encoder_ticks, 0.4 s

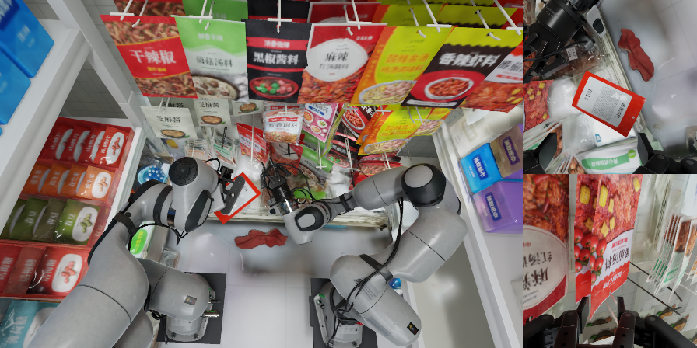R joints -44 64 49 -148 138 91 -50, 504 11 310, 86 46 23, -45 89 -8, 35. L joints -17 -51 -3 -170 -5 136 99, 327 161 411, 27 -13 -95, -87 40 -30, 90. Camera -37 23 1277, 45 1 -89, 4 -100 1
1548,2776,2606,364,3621,3087,1479,35,1855,1467,2016,113,1991,3600,3171,90

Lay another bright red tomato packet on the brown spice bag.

1502,2769,2637,350,3623,3100,1533,35,1855,1467,2016,113,1991,3600,3171,90
